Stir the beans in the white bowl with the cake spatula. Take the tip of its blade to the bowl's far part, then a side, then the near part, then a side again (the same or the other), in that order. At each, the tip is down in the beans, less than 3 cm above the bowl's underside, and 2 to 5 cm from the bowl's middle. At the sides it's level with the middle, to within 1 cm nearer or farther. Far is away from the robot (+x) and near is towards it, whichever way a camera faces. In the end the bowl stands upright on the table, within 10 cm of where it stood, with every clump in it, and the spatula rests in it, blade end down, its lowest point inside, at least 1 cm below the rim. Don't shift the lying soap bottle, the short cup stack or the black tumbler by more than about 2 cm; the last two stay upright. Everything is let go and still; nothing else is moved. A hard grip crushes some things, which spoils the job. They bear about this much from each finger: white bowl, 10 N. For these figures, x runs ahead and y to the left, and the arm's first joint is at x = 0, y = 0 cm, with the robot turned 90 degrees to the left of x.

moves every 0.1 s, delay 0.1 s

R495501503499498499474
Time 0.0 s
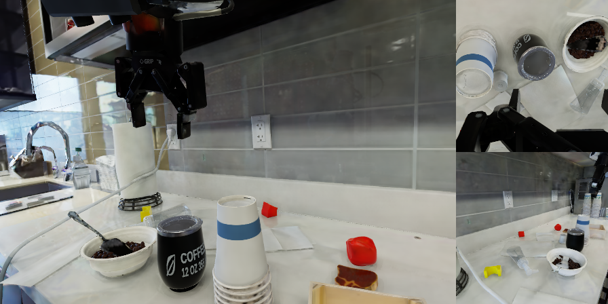C505 R478502342490595529414477546088e395434243

R490503506498496498474
R476507515494489496477
R464510522491484494486
R449515531487476491495
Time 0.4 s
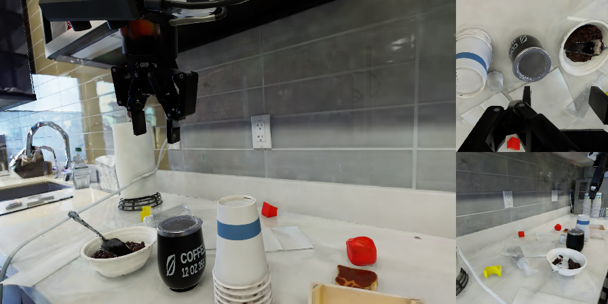C505 R473504346490596525410480539062e396434243

R439518536484471489500
R435522538482467487500
R436523538480466486500
R441523538480465486500
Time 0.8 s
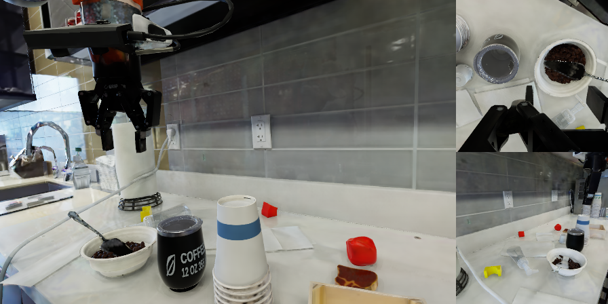C505 R452510357496600508401495510062e401431246

R446521540480465486500
R450521542480465486500
R452521543480464487500
R454522542479464487500
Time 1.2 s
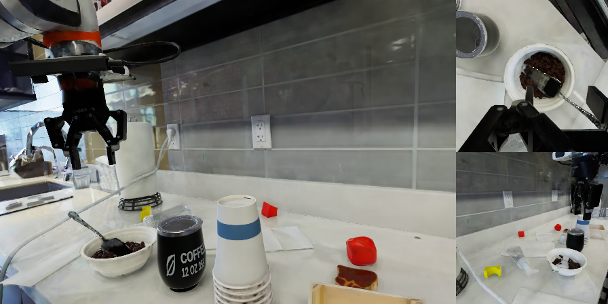C505 R437517365510599492403508479062e407425255

R456523542479463488500
R458523539478463488500
R459523537477464488500
R462523535477465488500
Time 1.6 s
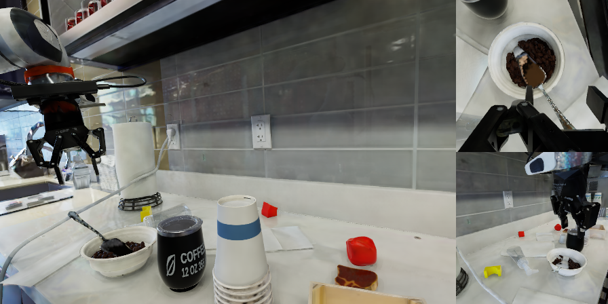C505 R421525376532593480422514439062e412419278

R464523534478466488500
R470522530480469489500
R474520527482472490500
R481515522484477492500
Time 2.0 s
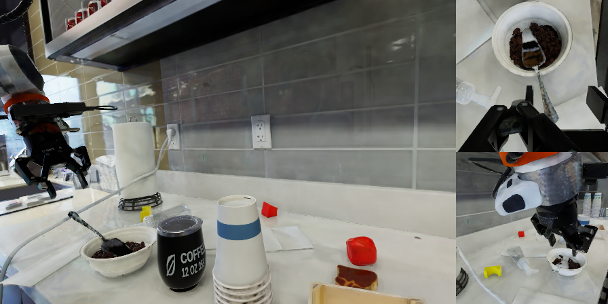C505 R412532382549584478445510417062e415419296

R485511519487481493500
R490506515490486495500
R494502513493490496500
R497497509495494497500
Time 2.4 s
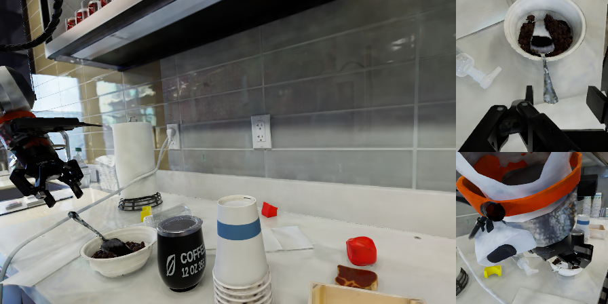C505 R407538386559578479464502407062e416423310

R500494507497497498500
R501493506498498499500
R502492505
R502492504
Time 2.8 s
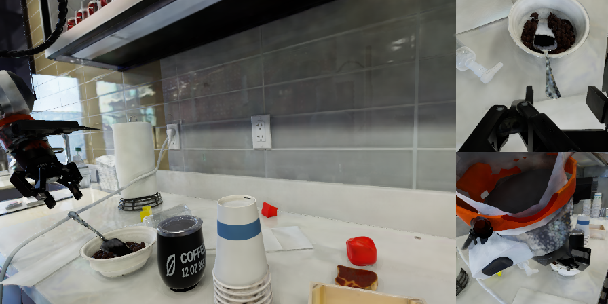C505 R406538387559577478466500406062e416423312

R501494503
R501497502
hold
hold
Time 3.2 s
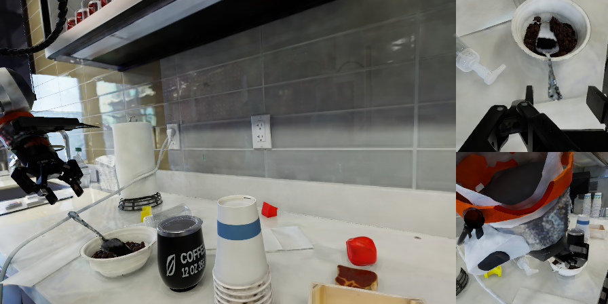C505 R407537388560577478466500406062e416423312

hold
hold
hold
hold
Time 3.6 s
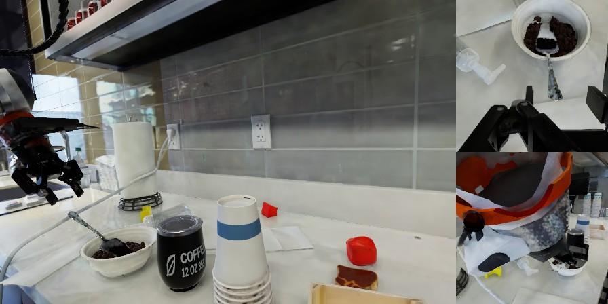C505 R407537388560577478466500406062e416424313

hold
hold
hold
R503507498500500500491
R506515497500500500491
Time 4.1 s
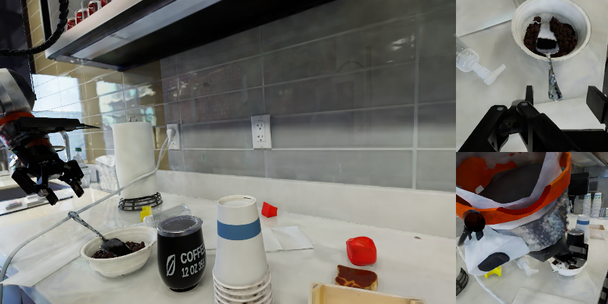C505 R407537388560577478466500406058e416424313

R509524495500500500494
R512531493
R511533493
R510531494
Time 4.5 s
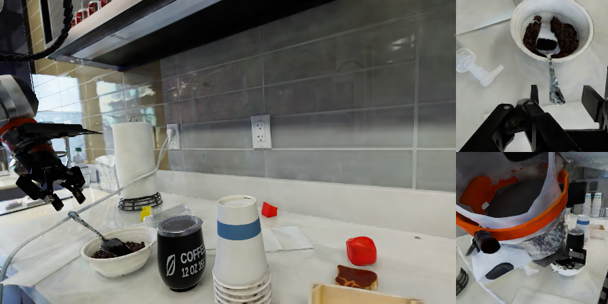C505 R409543387561576477467497406052e417425315

R507525496503501500500
R505519497503501500500
R503513498503502500500
R502509498504502501500
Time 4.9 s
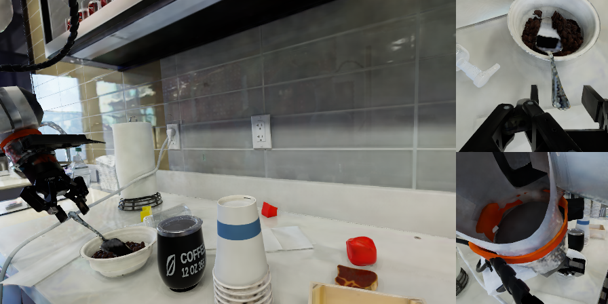C505 R411547386561576476467497406052e418426318

R502507499504501501500
R502506499504501501500
R502506498503501500500
R503505498503501500500
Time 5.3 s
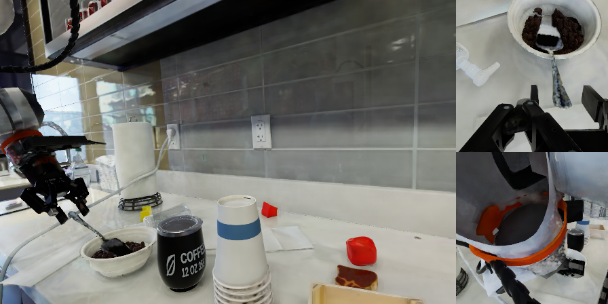C505 R411548386560576477467497406052e418426318

R503504498
R502502498
R501499498
R500497499
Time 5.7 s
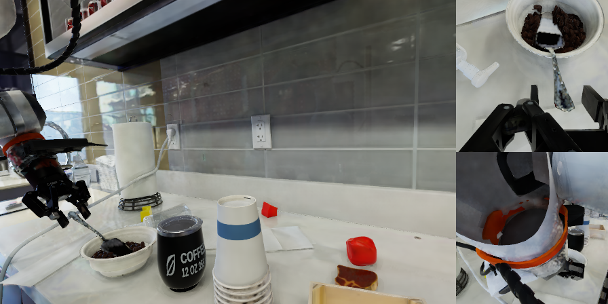C505 R412550386560577477466499406052e418426318

R499496499
R499496500
hold
hold
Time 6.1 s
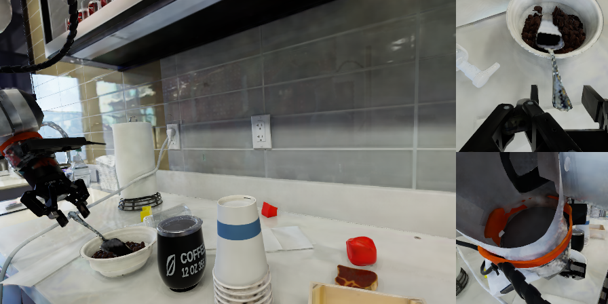C505 R411549386561577479467500406052e418425317

hold
hold
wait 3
R499501500499500500460
R499501500499500500460
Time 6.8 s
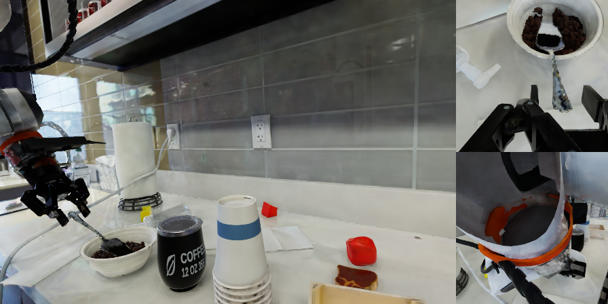C505 R412549386561577479466500406049e418425317

R499501500499500500460
R499501500499500500460
R499501500499500500469
R499501500499500500478
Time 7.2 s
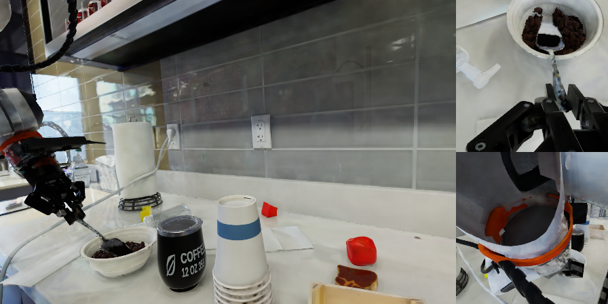C505 R412549386561577479466500406020e418425317

R499501500499500500480
R499501500499500500480
R500501500499500500480
hold
hold
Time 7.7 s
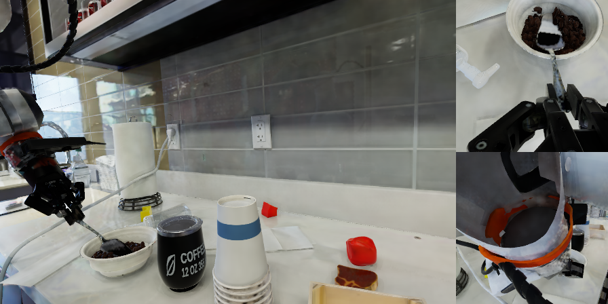C505 R411549385561576478466500406019e418425317

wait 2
R501495500501500503490
R503490500502500505490
R509478497504500511490
R514465495507501518490
R525451491511501524490
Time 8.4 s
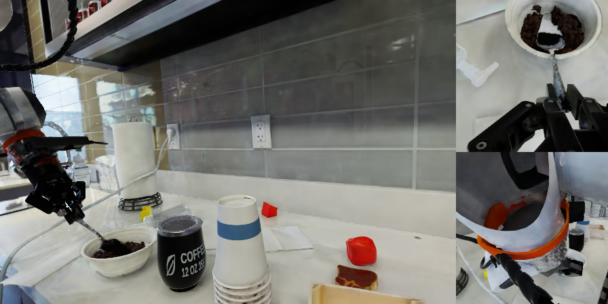C505 R411547386554581477466496406019e417423311

R534441486514500527490
R542439483517500529490
R546442481518501529490
R549451484519503529490
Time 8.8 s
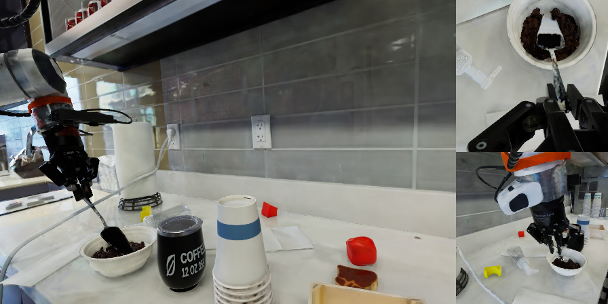C505 R419533385531593482465493407019e416419292

R549460489519504529490
R544471497518507527490
R539479503516509525490
R525487512514511518490
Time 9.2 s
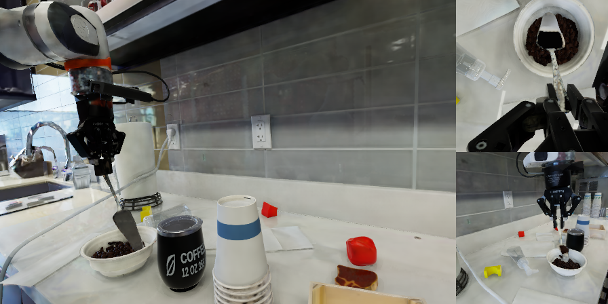C505 R433521383502600495461496408019e416419273

R513493519511512513490
R498497523508513507490
R488499526505514503490
R483499525504516501490
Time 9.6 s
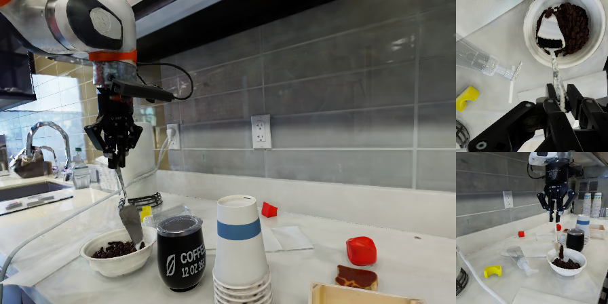C505 R437518387488599504451498413019e418419272

R479498525503517500490
R477498520503517500490
R477497516503517500490
R479497510503517501490
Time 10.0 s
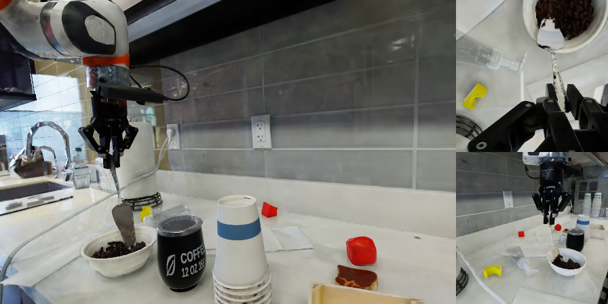C505 R431519392489599506439498420019e417419274

R481497506503516501490
R486497503503513501490
R490497501503511500490
R494496501504508500490
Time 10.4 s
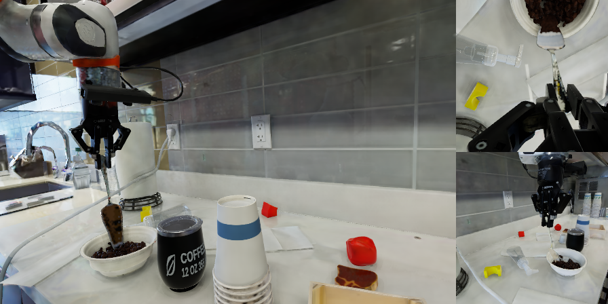C505 R426519392490599506432497427019e416419275

R497496501504507500490
R499496500504505500490
R499496500504505500490
R499497500504504500490
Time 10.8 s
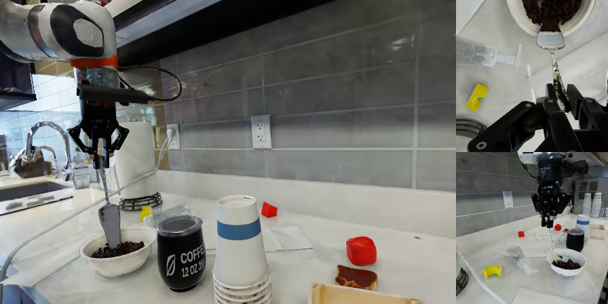C505 R425519393490599506430497429019e416419274

R499497500504504500490
R499497499503503500490
R500499497502502500490
R501500497
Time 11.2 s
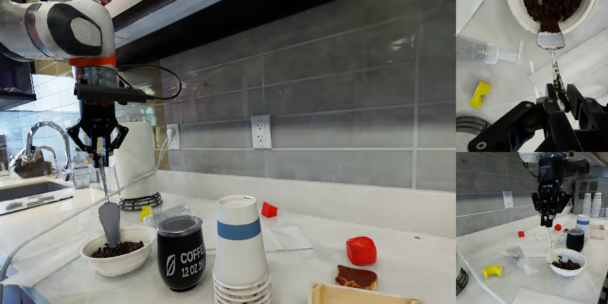C505 R425518393490599509428499431019e415419273

R502500498
hold
hold
R501501502
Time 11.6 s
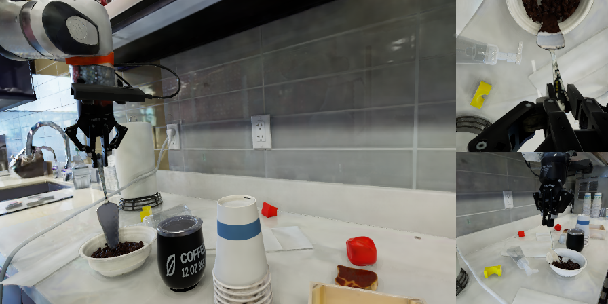C505 R425518392490599510428500431019e415419271

hold
hold
hold
hold
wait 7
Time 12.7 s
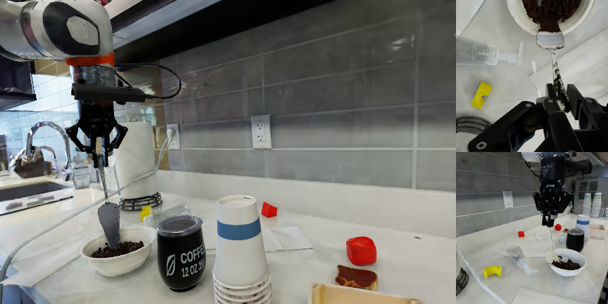C505 R425518392490599510427500431019e415419272

hold
hold
hold
hold
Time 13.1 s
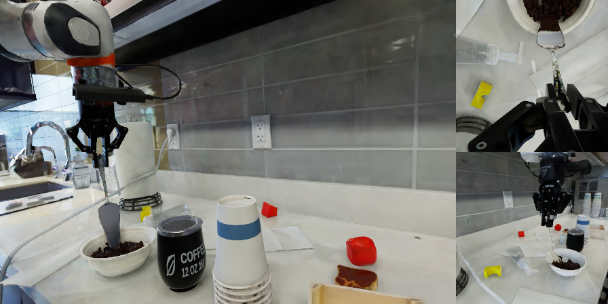C505 R425518393490599510427499431019e415419272

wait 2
R499499497
R497499495
R493500489501500501490
R489500483
R488500474502500502490
R489500465
R494500460
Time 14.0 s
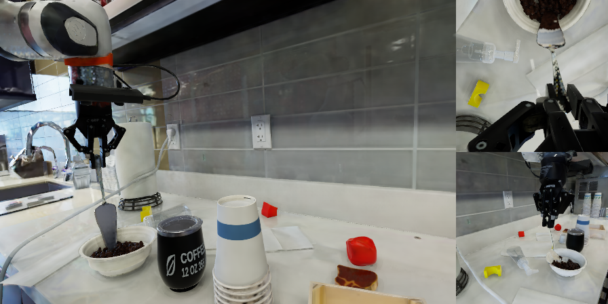C505 R423518391488599511428499431019e414420269

R499500457
R506500458
R511500459
R517500465
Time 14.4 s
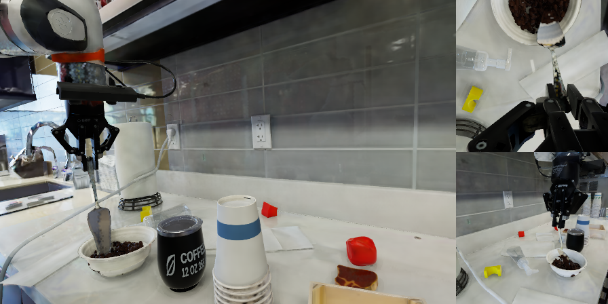C505 R424519383489599511428500431019e412422261

R521499470
R525498477
R528499483
R526500491499500498490
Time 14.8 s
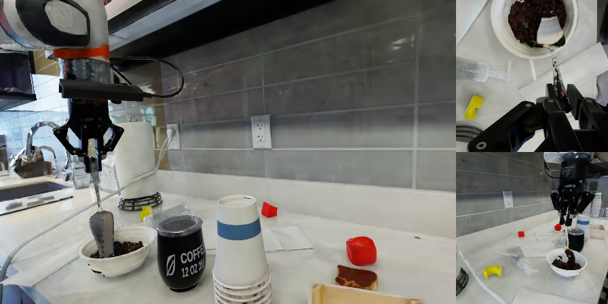C505 R429518379488598512427499431019e411423257

R522502498497499496490
R511507508492499492490
R502510519488499489490
R491516527483500485490
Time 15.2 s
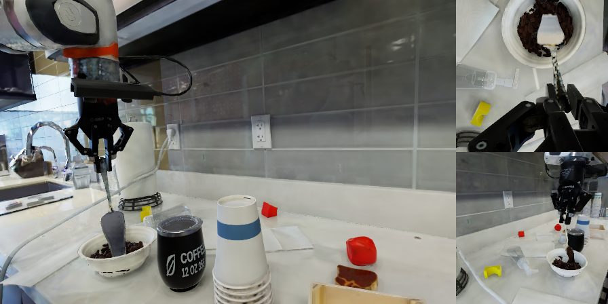C505 R434519379492599510428501431019e412422262

R484521532480501483490
R482523531479502483490
R483524529480502484490
R490518523485503487490
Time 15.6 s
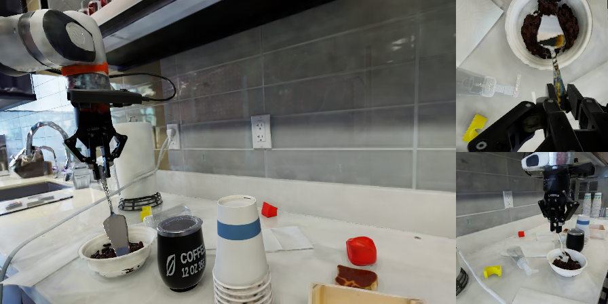C505 R428525386507600494429501429019e414419276

R496512517489503490490
R502504510493503493490
R505498504496503495490
R506494501497503495490
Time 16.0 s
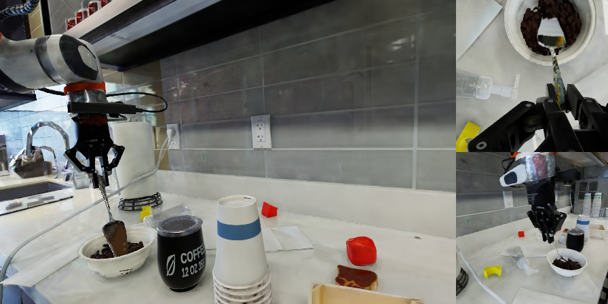C505 R425531392513598484429498430019e417418291

R506493498498502495490
R506494497499502495490
R505495497499502495490
R504496497499502496490
